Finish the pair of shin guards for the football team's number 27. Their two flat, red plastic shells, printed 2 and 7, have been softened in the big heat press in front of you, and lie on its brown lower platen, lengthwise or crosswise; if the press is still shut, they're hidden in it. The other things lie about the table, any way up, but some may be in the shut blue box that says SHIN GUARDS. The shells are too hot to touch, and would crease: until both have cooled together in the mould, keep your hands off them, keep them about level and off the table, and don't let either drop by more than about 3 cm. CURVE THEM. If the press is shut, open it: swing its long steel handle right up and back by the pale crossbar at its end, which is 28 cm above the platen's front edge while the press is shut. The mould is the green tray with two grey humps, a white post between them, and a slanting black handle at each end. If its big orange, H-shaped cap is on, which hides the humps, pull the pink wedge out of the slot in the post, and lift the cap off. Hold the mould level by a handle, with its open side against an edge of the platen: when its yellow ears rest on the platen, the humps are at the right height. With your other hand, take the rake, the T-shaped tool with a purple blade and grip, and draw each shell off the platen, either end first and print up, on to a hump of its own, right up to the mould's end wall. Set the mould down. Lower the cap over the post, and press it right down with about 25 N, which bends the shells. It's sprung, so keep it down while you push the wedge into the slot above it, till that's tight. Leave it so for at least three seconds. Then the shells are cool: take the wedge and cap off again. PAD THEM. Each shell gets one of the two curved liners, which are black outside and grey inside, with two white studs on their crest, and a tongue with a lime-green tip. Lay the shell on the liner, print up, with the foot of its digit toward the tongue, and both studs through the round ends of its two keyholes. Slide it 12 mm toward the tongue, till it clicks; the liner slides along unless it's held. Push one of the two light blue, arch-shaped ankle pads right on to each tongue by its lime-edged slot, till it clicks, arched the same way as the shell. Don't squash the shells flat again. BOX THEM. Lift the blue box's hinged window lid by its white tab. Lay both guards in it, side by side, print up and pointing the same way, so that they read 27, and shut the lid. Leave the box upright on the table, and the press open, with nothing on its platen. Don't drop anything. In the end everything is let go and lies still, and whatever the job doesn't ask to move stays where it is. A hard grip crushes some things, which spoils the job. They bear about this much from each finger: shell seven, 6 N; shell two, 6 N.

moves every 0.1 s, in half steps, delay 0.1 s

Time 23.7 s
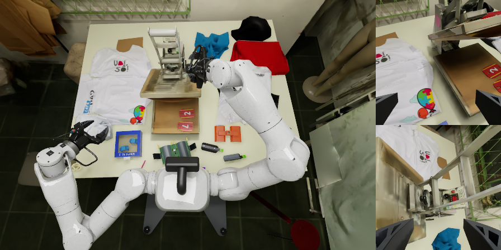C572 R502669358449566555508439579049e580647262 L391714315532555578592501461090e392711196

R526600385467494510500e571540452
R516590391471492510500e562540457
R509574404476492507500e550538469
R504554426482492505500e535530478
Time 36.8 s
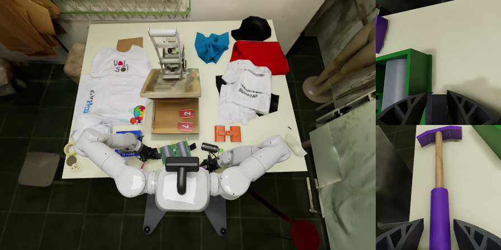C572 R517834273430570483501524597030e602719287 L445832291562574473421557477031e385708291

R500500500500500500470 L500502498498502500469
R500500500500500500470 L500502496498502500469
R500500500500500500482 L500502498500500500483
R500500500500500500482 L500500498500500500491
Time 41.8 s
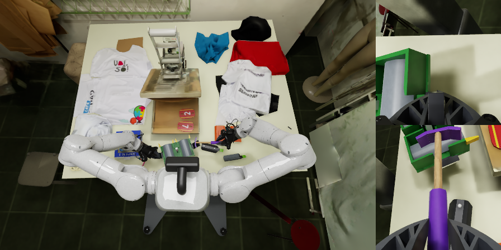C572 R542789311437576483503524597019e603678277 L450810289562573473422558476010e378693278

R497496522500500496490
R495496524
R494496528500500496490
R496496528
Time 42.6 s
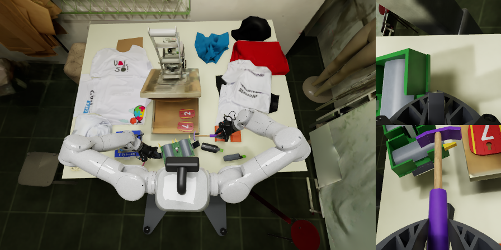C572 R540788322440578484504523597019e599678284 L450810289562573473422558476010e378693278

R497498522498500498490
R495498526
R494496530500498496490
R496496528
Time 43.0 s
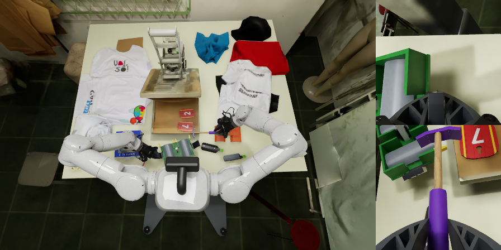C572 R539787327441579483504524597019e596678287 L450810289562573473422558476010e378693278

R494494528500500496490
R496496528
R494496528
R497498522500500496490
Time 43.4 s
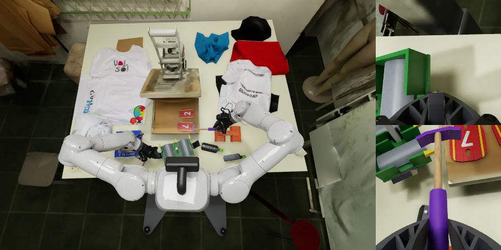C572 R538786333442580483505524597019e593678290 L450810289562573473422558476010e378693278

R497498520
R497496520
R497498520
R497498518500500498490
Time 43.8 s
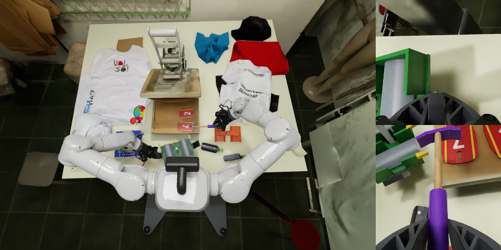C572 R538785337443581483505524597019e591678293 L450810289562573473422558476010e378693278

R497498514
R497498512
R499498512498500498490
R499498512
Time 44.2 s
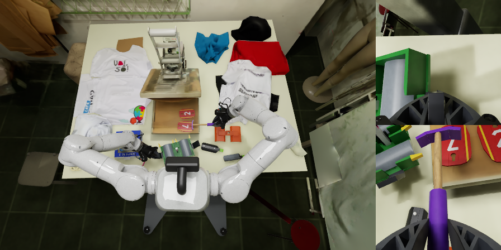C572 R537785339444581483506524597019e590679295 L450810289562573473422558476010e378693278

R497498510
R498498508
R500498508
R500500508500500498490
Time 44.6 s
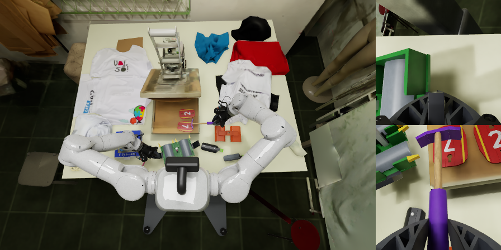C572 R537785341445582483506524597019e588679296 L450810289562573473422558476010e378693278

R500500506
R498498506
R500498506
R500500506
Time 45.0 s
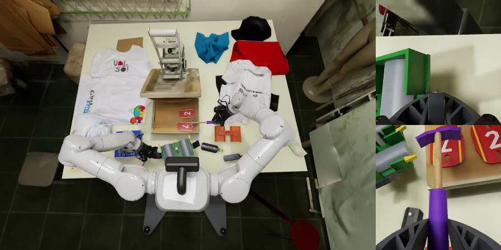C572 R537785343445582483506524597019e588679297 L450810289562573473422558476010e378693278

R500500506
R498498506
R498498508500500498490
R498498506
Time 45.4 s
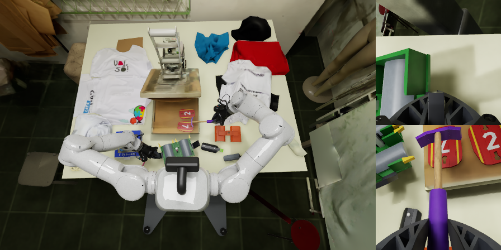C572 R536784344446582483506524597019e587679297 L450810289562573473422558476010e378693278

R500500506
R500500502
hold
hold
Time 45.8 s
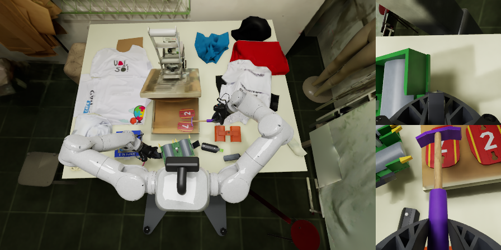C572 R536784345446583483506524597019e586679298 L450810289562573473422558476010e379693279

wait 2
L512500501
L524500499500498500491
L530498494
L531498490500498500491
L531500492
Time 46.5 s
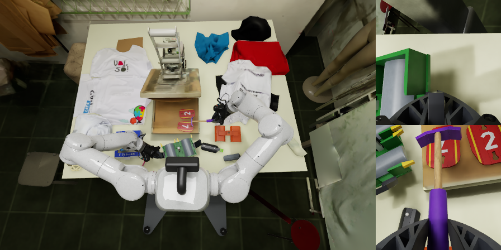C572 R536784345446583483506524597019e586679298 L455810289563574475422558475010e380693281

L531500492498498500491
L530500494
L527500491500498500491
L529500492
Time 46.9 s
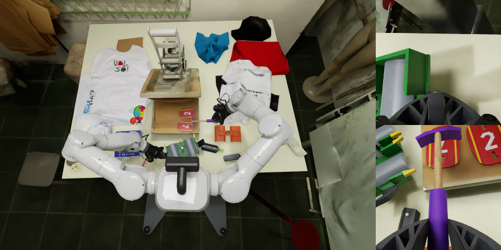C572 R536784345446583483506524597019e586679298 L461810289563574477423557473010e381694284

L530498494498498500491
L530498494
L530500494500498500491
L530500494500496500491
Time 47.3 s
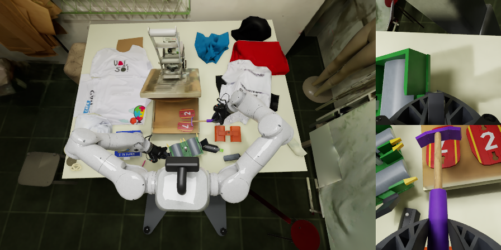C572 R536784345446583483506524597019e586679298 L467810289564574478423557471010e383695287

L531498492
L531500492498498500491
L528500494
L528500496498498500491
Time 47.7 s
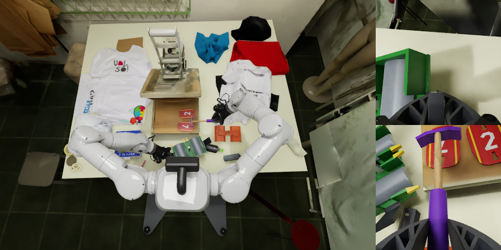C572 R536784345446583483506524597019e586679298 L473810288564574479424557469010e385696290

L528500498500496500491
L530500498
L530498498498498500491
L530498500498496500491
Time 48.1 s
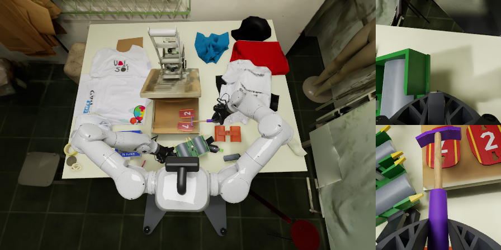C572 R536784345446583483506524597019e586679298 L479810289565574482425557466010e388698294

L530500498
L530500498500498500491
L528500498500496500491
L528498498
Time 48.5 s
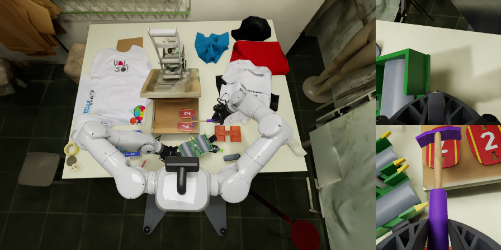C572 R536784345446583483506524597019e586679298 L484810290565574484426557464010e390699297

L528498500498496500491
L530500504
L530500502500496500491
L530500504500496500491
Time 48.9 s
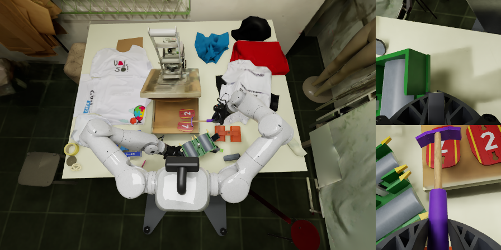C572 R536784345446583483506524597019e586679298 L490810292566574486428557461010e393701300

L530500502500496498491
L530500504500496500491
L526500503
L526500505500496500491
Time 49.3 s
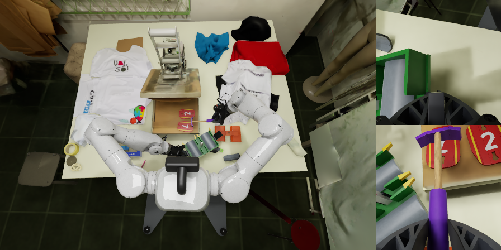C572 R536784345446583483506524597019e586679298 L496810292566574488429557458010e397703303

L526502505
L530500506500496500491
L530500506500494500491
L530500506500494500491
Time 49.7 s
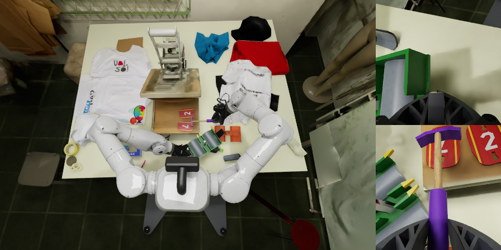C572 R536784345446583483506524597019e586679298 L501810294567574491431557455010e400705305

L530500506
L530498506500496498491
L526500505
L526500505500494500491e523506513
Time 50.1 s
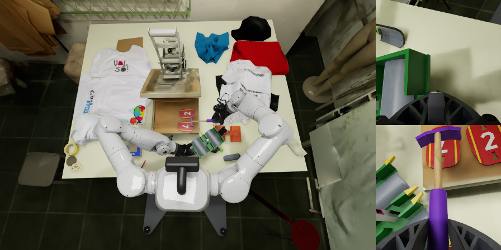C572 R536784345446583483506524597019e586679298 L507810295567574493433557453010e404708308

L527500512500492500491e525506515
L530500510500492500491
L529500512502492500491
L530498510500492498491
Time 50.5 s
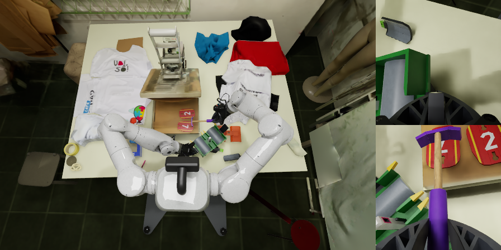C572 R536784345446583483506524597019e586679298 L512810298567574498436557449010e408710310

L529498512500492498491
L529500512500492500491
L526500507500494500491
L524498509500492498491
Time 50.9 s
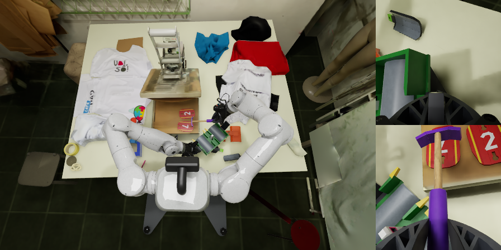C572 R536784345446583483506524597019e586679298 L517810300567574502439557445010e411713312

L525500515502490498491
L527500516502488500491
L527498514500488500491
L527498514500488498491
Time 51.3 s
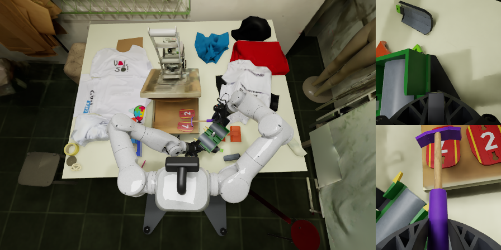C572 R536784345446583483506524597019e586679298 L522810303567574508444557440010e414716312

L527498516500488498491
L520500507500494500491
L519498511500492500491
L521498517500488500491
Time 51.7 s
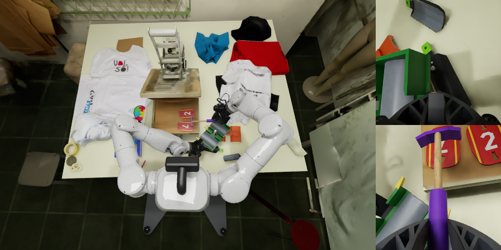C572 R536784345446583483506524597019e586679298 L526810306566574513449557436010e417719313

L525498519500486498491
L527500516500486498491
L527500516500486500491
L520498509500492500491
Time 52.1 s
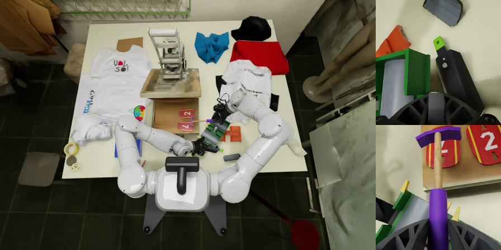C572 R536784345446583483506524597019e586679298 L530810310564574520456557430010e420723313

L517498513500490498491
L517500521500484498491
L523500521500482498491
L523498519500484500491e526518501
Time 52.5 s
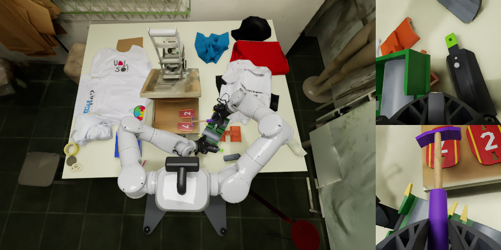C572 R536784345446583483506524597019e586679298 L534810314562574527464557426010e423727313

L515498511500490500491e522506503
L513498515502490498491
L511500519502484500491
L511500519500484500491
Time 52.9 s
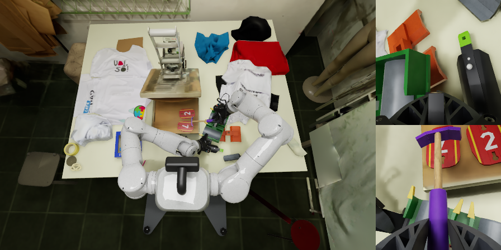C572 R536784345446583483506524597019e586679298 L536810317558574533471557423010e426730313

L513498513500486498491
L511500515500486498491
L508500504500494498491e518494507
L506500506500494500491e518488509
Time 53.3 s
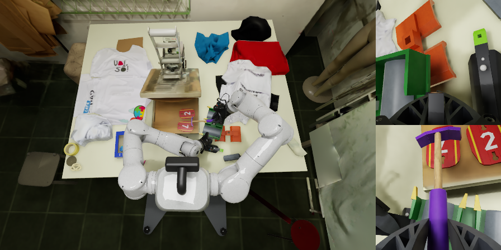C572 R536784345446583483506524597019e586679298 L538811319556574537479556420010e428734311

L505496516502490502491
L507496518502488500491
L505500510500490498491
L504500508500492498491e516496505
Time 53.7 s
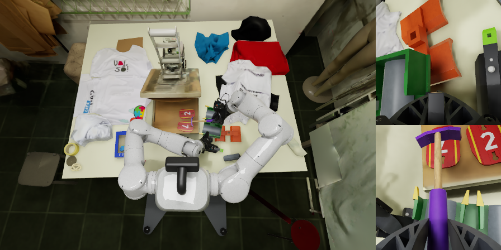C572 R536784345446583483506524597019e586679298 L538811322553574542484557419010e431734312

L504500508500492500491e520488509
L505496512504494500491
L505496512504494500491
L502500508500492500491
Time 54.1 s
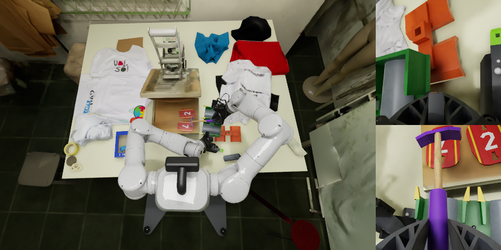C572 R536784345446583483506524597019e586679298 L538811324550574545488557419010e433734312

L502502508500490500491e516490507
L500500508500490500491e520484509
L501496510502492500491
L501496514502492498491
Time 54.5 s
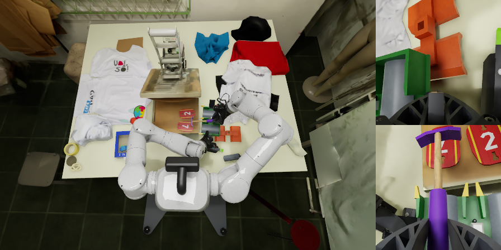C572 R536784345446583483506524597019e586679298 L538811325547574548494557418010e436734313

L499500510502492498491e516492505
L498502508502490500491e520486507
L499498510502492500491
L504496508
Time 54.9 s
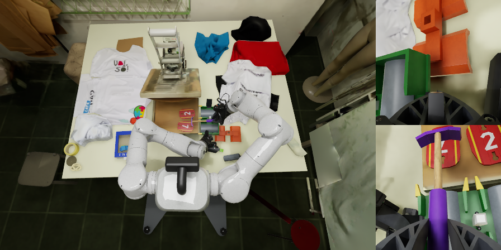C572 R536784345446583483506524597019e586679298 L538812326544574551500557418010e438733313

L502498504e508492504
Le506492504
L502496506
L502496506
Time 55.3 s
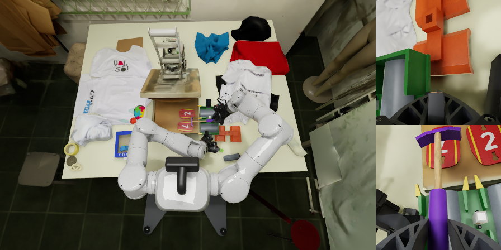C572 R536784345446583483506524597019e586679298 L538812326544574551501557418010e439733313

hold
hold
hold
hold
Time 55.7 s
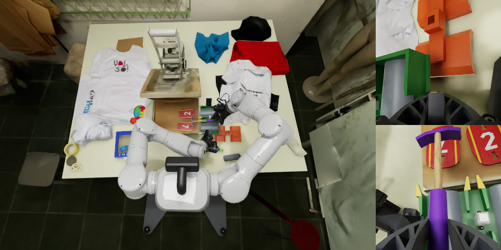C572 R536784345446583483506524597019e586679298 L538811327544574551500557418010e439733314

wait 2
L498502500
L496502500
L494504502e510476509
L492504502e511470513
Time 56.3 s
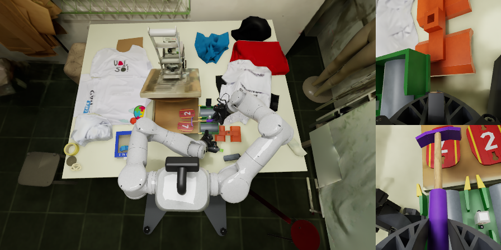C572 R536784345446583483506524597019e586679298 L537812326544574551501556417010e439732314

L494500504
L494500500500500502491
hold
Le506488504
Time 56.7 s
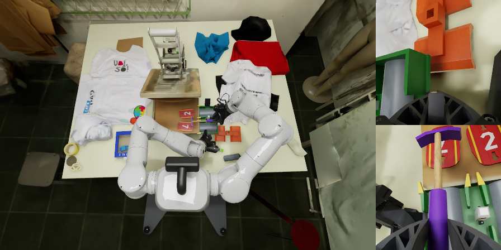C572 R536784345446583483506524597019e586679298 L536813327543574551501557418010e440728315

L498502500e510484505
L498504500
L496506500
L496508500
